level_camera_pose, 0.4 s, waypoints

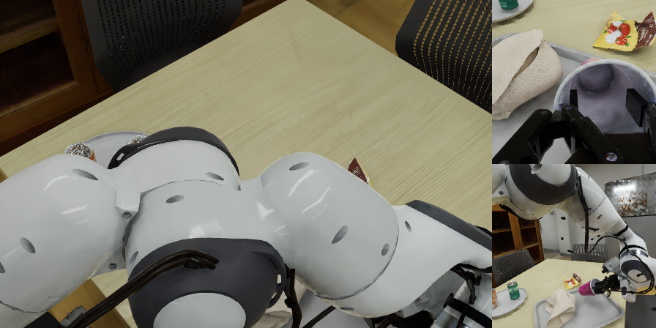R 209 874 496, -42 49 77, 89 4 46, 52. Camera 977, 0 76 65, 100 0 0
R552718374458549577589504546052

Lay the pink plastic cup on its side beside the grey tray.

R559727377456524587589500545052
